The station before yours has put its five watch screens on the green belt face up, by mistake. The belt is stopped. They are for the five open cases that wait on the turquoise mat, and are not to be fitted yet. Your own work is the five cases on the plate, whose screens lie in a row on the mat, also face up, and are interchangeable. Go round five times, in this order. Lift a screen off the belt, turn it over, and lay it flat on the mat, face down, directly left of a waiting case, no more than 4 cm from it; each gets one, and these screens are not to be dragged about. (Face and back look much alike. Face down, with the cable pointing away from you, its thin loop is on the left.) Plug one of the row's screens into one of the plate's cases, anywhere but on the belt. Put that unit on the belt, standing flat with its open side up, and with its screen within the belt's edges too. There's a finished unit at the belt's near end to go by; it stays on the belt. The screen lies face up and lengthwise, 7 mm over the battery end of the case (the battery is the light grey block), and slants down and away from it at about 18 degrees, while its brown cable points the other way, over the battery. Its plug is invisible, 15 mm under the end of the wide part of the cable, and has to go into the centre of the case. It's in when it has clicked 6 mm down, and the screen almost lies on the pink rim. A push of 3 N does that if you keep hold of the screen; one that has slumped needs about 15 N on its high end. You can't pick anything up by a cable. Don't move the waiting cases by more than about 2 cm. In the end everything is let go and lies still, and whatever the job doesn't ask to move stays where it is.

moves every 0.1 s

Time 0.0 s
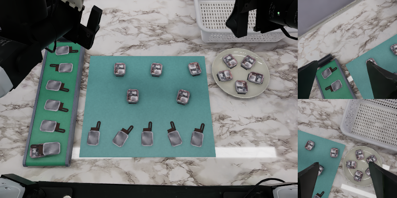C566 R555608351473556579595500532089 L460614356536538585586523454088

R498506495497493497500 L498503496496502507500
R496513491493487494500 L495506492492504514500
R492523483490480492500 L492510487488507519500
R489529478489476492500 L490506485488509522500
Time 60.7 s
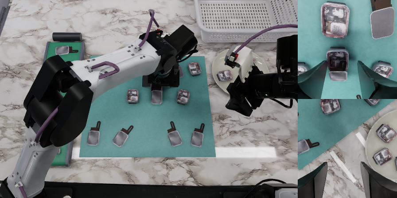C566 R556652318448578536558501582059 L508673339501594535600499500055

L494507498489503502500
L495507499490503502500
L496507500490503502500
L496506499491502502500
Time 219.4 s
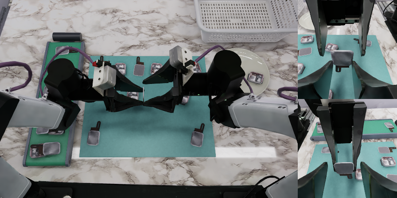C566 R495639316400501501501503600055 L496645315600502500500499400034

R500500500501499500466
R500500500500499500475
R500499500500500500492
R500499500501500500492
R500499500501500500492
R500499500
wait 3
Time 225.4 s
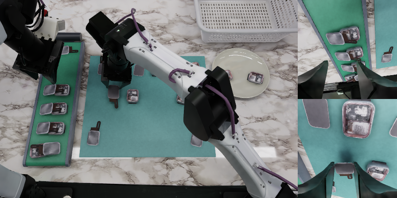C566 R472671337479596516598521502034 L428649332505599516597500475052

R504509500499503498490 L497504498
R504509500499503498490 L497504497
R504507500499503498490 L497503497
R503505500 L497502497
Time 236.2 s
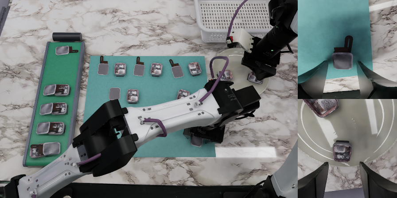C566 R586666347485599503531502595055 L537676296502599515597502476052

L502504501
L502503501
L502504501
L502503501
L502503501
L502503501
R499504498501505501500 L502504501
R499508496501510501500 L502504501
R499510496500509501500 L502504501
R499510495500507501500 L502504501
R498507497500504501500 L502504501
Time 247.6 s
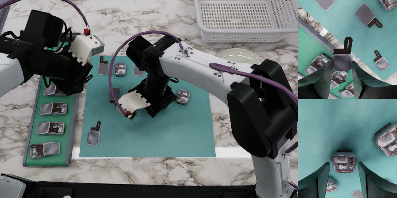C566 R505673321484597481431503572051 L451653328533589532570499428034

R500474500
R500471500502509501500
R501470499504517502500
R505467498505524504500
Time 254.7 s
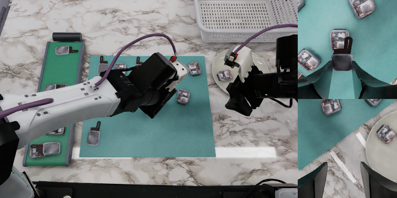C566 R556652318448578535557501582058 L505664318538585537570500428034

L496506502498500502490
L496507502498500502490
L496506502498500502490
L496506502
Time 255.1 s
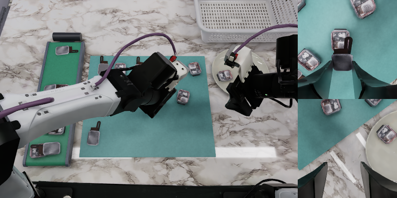C566 R556652318448578535557501582058 L505665318537585537570500429034

L497506502
L498503500
hold
hold
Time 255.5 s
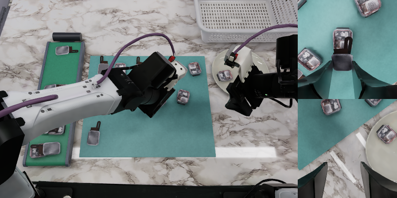C566 R556652318448578535557501582058 L504666319536586536571500429034

hold
hold
L501500500
L501500500500501501490
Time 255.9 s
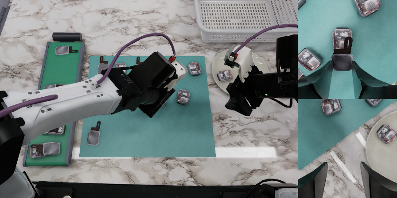C566 R556652318448578535557501582058 L504666319536586536570500429034

L500503500
L500505500499500502490
L499510498498500502490
L498512498497500503490
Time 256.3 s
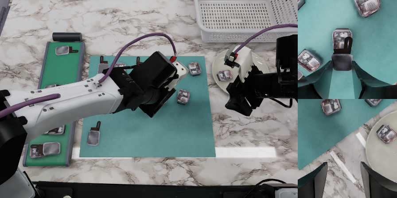C566 R556652318448578535557501582058 L504667319535587535570501428034

L498511498498500502490
L498510498498500502490
L498510498498500502490
L498510498
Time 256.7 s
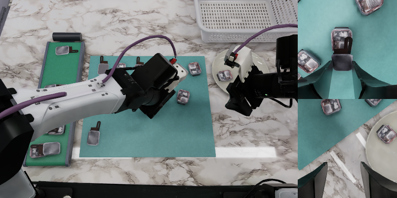C566 R556652318448578535557501582058 L504669318534588534570501428034

L498508499
L498505499
L499503499
L499503499
L499503499
L498503499
L499503499
L499503499
L499503499
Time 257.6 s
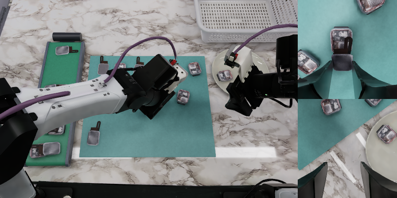C566 R556652318448578535557501582058 L503670318533588533569501428034

L499502500
L499502499
L499502500
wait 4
L499501499
L498501499
L498501499
L499501499
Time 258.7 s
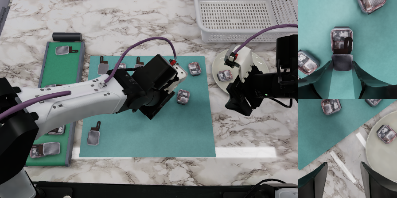C566 R556652318448578535557501582058 L503671318533588533570501428034

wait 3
L500503499
L499506499
L499506499
L500507500
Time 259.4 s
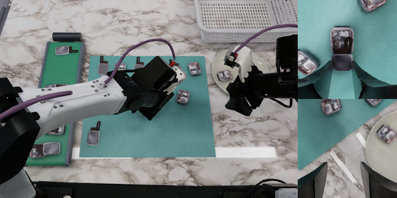C566 R556652318448578535557501582058 L503672318533589533570501428034

L500508501
L500508500
L500507500
L500505500
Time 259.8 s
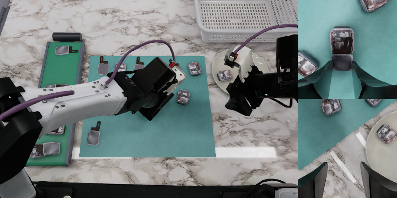C566 R556652318448578535557501582058 L503673318533588533570501428034

L500504500
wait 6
L501497502
L503492503501500499490
L503492503
L503492503
L502493503
L502493503
L502493503
L502493503
L502493502
L502493502
L502494502
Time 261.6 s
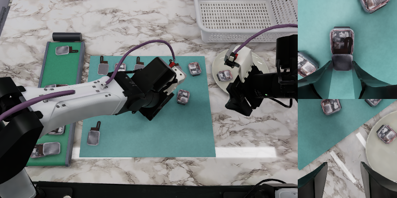C566 R556652318448578535557501582058 L503673318533588533570501428034

L502495501
L501496500
L500497500
L500498500
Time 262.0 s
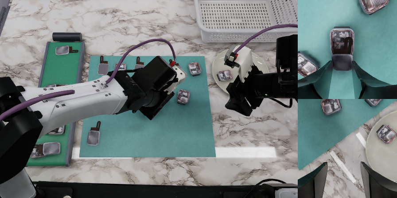C566 R556652318448578535557501582058 L503673318533588533570501428034

L500498500
L501498500
L501497500
L501498500
L501498500
L500498500
L500498500
L501498500
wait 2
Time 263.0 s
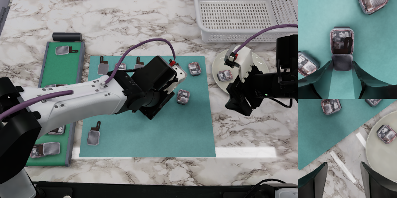C566 R556652318448578535557501582058 L503672319534588533570501428034

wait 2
L499503500
L498507499499499501490
L499507499499500501522
L499507499499500501522
L499507499499500501519
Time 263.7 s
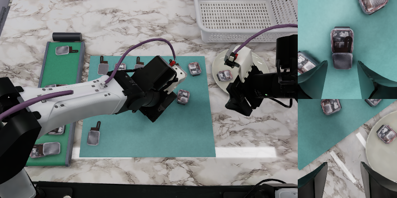C566 R556652318448578535557501582058 L503672319534588533570501428054

L499507499
L499507499
L499507499
L499507499
L504507504495500505500
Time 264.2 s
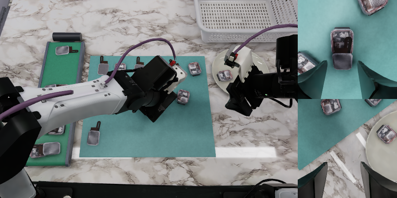C566 R556652318448578535557501582058 L504672319534588533570501428055

L508508508491500508500
L508507509491500509500
L504506506490500509500
L497506500489499510500
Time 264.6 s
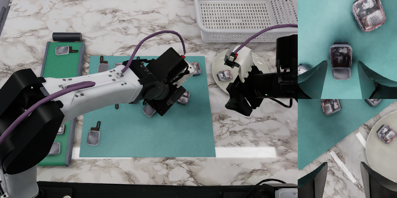C566 R556652318448578535557501582058 L509673323529591530570501428055

L497506501489499510500
L497507500489500509500
L494507497490500508500
L493507496490500507500
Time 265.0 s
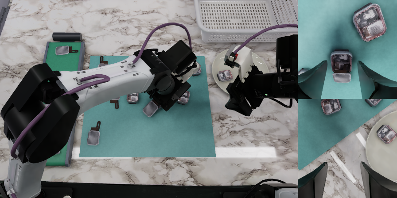C566 R556652318448578535557501582058 L511673325523594525570501428055

L494507497491500507500
L497507499491500507500
L496507498492500506500
L493506495493500505500
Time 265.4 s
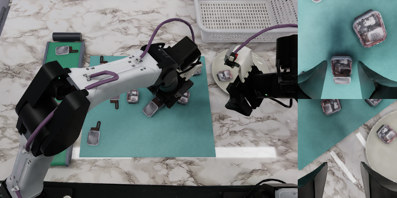C566 R556652318448578535557501582058 L512674326520596521570501429055

L490505493494500504500
L492504494495500503500
L493503496496500503500
L494503496496500502500
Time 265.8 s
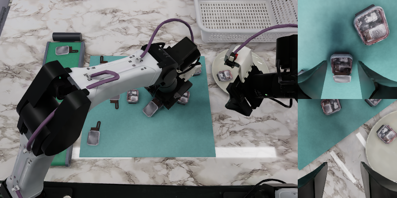C566 R556652318448578535557501582058 L511675325518596519570501429055

L495503497497500502500
L497503498
L499502499
hold
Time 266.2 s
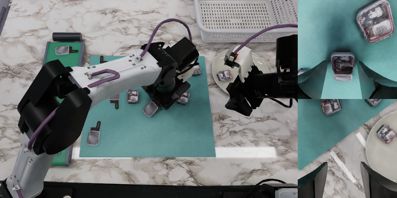C566 R556652318448578535557501582058 L509676325516597516570500429055

hold
hold
hold
hold
L501499500500500500473
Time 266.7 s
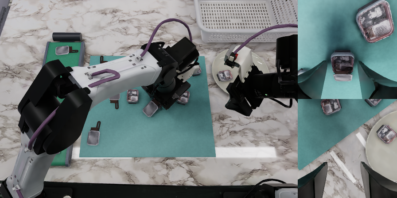C566 R556652318448578535557501582058 L510675325517597516570500429052

L501499500500500500473
L501499500500500500480
L500501499500500500491
L499501499500500500491
L499501499500500500491
L499492499
L499483499
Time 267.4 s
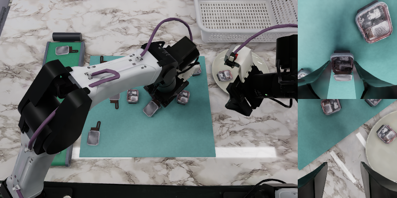C566 R556652318448578535557501582058 L510675325517597516570500429038

L499466499500506501490
L500451500500511501490
L485444504500516501490
L467445504499518502490
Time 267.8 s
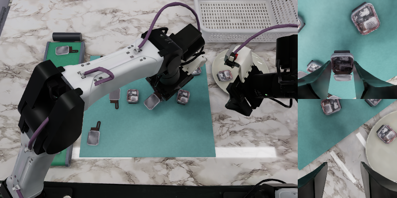C566 R556652318448578535557501582058 L510665327518597515563501422038

L450461504498518503490
L444468507499516502490
L448476507500516500490
L450486503499517500490
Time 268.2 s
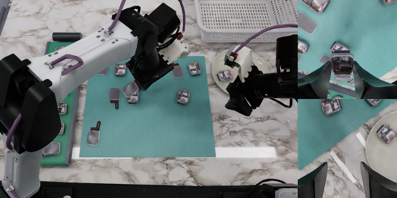C566 R556652318448578535557501582058 L495657332517598512553501415038

L452492502499517500490
L453494502499517500490
L453492504500517499490
L454490505501517499490
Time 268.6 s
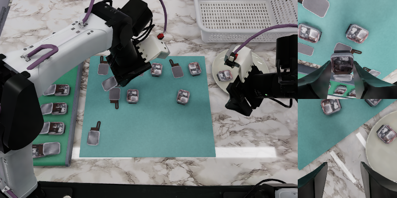C566 R556652318448578535557501582058 L480658335517598508542500409038

L455491504500517498490
L455492503500517499490
L455493502499517498490
L455493501499517499490
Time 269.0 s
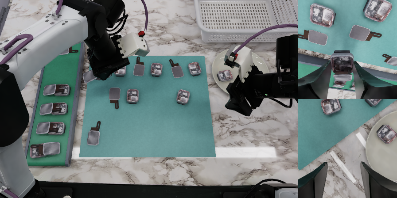C566 R556652318448578535557501582058 L466657340518598505530500405038

L455493500499518498490
L455493500499518498490
L456493499499518498490
L456495499499518498490
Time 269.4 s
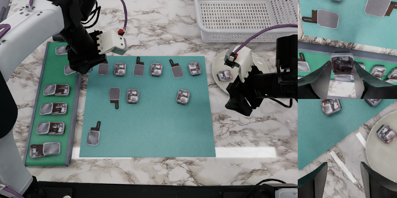C566 R556652318448578535557501582058 L452657344519598503518500402038

L457497499499518498490
L459498499499517498490
L474498496499514498490
L483507495498510498490
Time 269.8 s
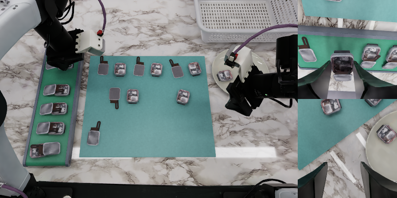C566 R556652318448578535557501582058 L438657347519598502506501400038

L491515495498507497490
L492520494498504497490
L492524493497503497490
L493522495497501498490
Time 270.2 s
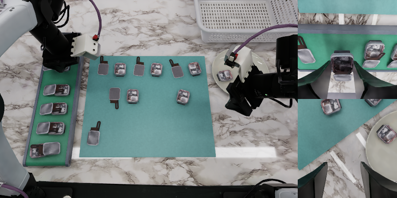C566 R556652318448578535557501582058 L435661347519598501502500400038

L497520496498501498490
L501518495498501498490
L502518493497501498490
L502517493497500498490
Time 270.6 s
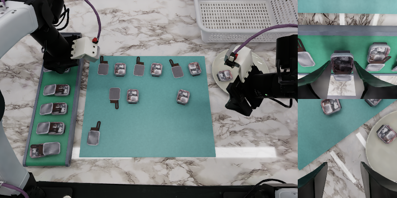C566 R556652318448578535557501582058 L435664348519598501501501400038

L502518493497500498490
L501518491497500498490
L502516491497500498490
L502512492497500498490
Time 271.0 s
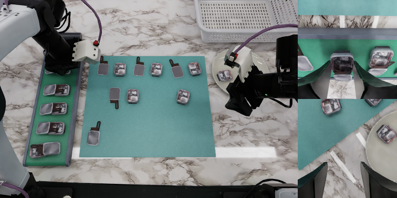C566 R556652318448578535557501582058 L435667348519598501501501400038

L502509492497500498490
L502508492497500498490
L502508491496500498490
L502508491496500498490
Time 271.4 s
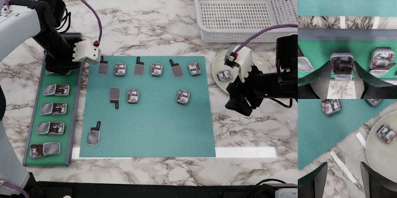C566 R556652318448578535557501582058 L435667348520598501501501400038

L501507491497500498490
L501505493
L500502496
hold
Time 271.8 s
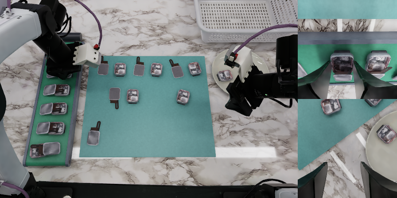C566 R556652318448578535557501582058 L435670345521598498501498400038

L500497501
L500497501
L500497501
L500498501
L500498501
L500498501
L500498501
L500498501
L500498501
L500498501
L500498501
L500498501
L500498501
L500498501
L500498501
L500498501
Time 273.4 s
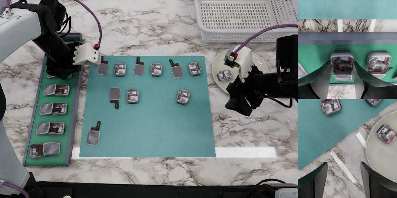C566 R556652318448578535557501582058 L435670346521598499501498400038

L500498501500500500514
L500498501500500500511
L500498501500500500509
L500498501
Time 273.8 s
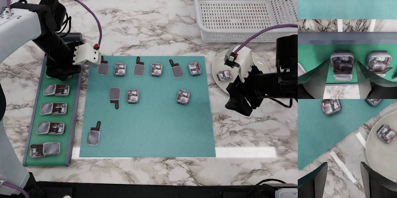C566 R556652318448578535557501582058 L435670346521598499501498400049

L500498501
L500498501
L500494501
L500489501
L500482500
L500477499
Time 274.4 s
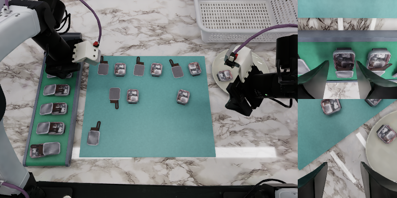C566 R556652318448578535557501582058 L435667346521598499501499400048

L496470505499497505500
L493466512498494509500
L487477524497492511500
L481497528494491513500
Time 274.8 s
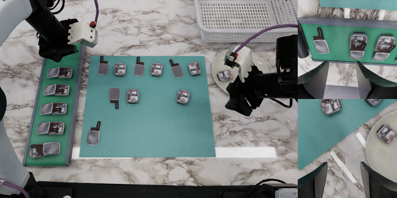C566 R556652318448578535557501582058 L434652355518598507504507400048

L477520528489490513500
L481527513488492511500
L481526511490492511505
L482522509492492510505
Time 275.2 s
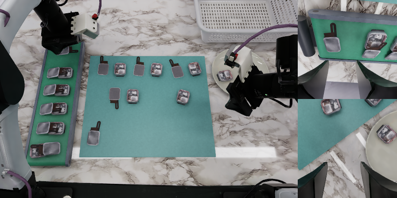C566 R556652318448578535557501582058 L431657363509600503509502400051

L483520516495492510500
L484524514495492510500
L485524506493493509500
L488523501494494507500
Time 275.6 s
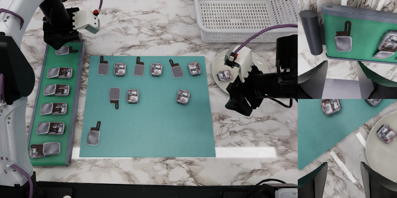C566 R556652318448578535557501582058 L429660369504600503513502401053

L490522499495496505500
L492523496495496504500
L492525497495497504500
L493528497495497504500
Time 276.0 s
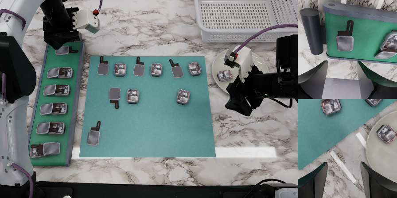C566 R556652318448578535557501582058 L428660370502600503514502401053

L493531496495497504500
L493532496494497503500
L493529496495497503500
L494524497496497503500
